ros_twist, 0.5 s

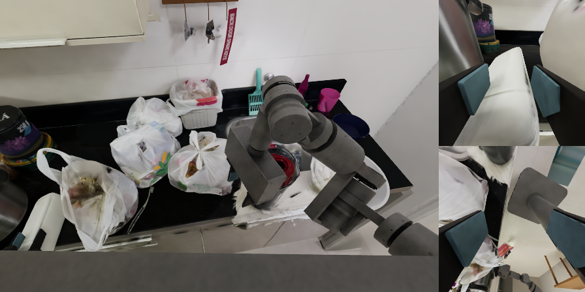R 325 -59 481, -6 12 -99, -91 -42 0, 69. L 257 557 291, 96 18 -20, 18 -98 -2, 50. Base. Camera 70 -1 954, 64 -1 -77, 1 -100 1

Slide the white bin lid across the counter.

right_twist: {linear: {x: 0.000, y: 0.000, z: 0.000}, angular: {x: 0.00, y: 0.00, z: 0.00}}
right_gripper: {position: 0.068}
left_twist: {linear: {x: -0.019, y: -0.004, z: -0.006}, angular: {x: -0.02, y: 0.02, z: 0.00}}
left_gripper: {position: 0.048}
cmd_vel: {linear: {x: 0.000, y: 0.000}, angular: {z: 0.000}}
